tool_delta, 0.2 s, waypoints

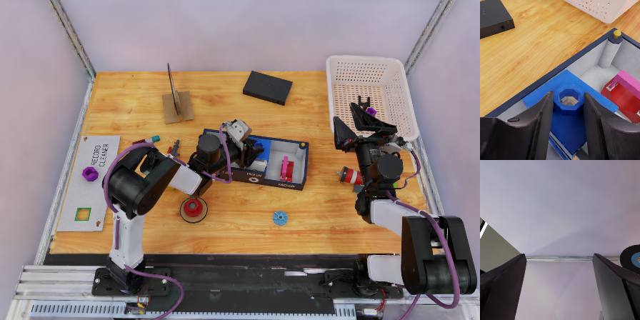R 275 704 538, -9 -18 98, -29 94 15, 71. L 51 873 552, 81 11 58, 59 -7 -80, 32. Camera 974, 0 87 50, 100 0 0

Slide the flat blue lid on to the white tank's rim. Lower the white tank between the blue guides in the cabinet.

R500500500500500500501 L502509493499499499468
